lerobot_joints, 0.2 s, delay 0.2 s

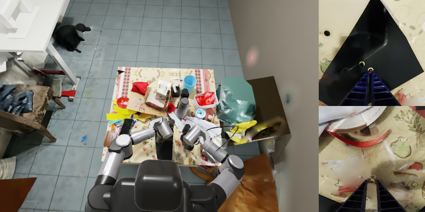R joints -44 -52 48 -100 -63 83 19, 332 -208 13, 0 0 -100, -86 -51 0, 18. L joints -78 10 -70 -55 70 78 -18, 374 -56 17, 0 0 -100, 71 -70 0, 7. Camera 74 -24 1274, 42 1 -91, 3 -100 1
{"right_j1.pos": -44.5, "right_j2.pos": -52.2, "right_j3.pos": 48.1, "right_j4.pos": -99.7, "right_j5.pos": -62.6, "right_j6.pos": 83.4, "right_j7.pos": 19.0, "right_grip.pos": 18, "left_j1.pos": -78.0, "left_j2.pos": 9.9, "left_j3.pos": -69.8, "left_j4.pos": -55.4, "left_j5.pos": 70.2, "left_j6.pos": 78.5, "left_j7.pos": -18.1, "left_grip.pos": 7}

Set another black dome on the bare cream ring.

{"right_j1.pos": -44.5, "right_j2.pos": -52.2, "right_j3.pos": 48.1, "right_j4.pos": -99.7, "right_j5.pos": -62.6, "right_j6.pos": 83.4, "right_j7.pos": 19.0, "right_grip.pos": 18, "left_j1.pos": -78.2, "left_j2.pos": 9.9, "left_j3.pos": -69.7, "left_j4.pos": -54.8, "left_j5.pos": 70.3, "left_j6.pos": 78.4, "left_j7.pos": -17.5, "left_grip.pos": 4}
